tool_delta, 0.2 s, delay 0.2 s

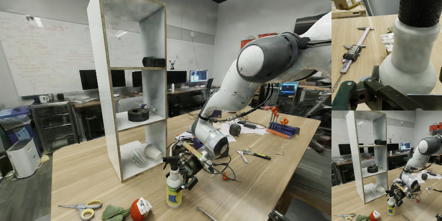R 18 496 501, -82 40 -41, -44 2 90, 88. Camera 600, 0 28 96, 100 1 0

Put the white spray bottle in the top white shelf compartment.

R496493501500497498446
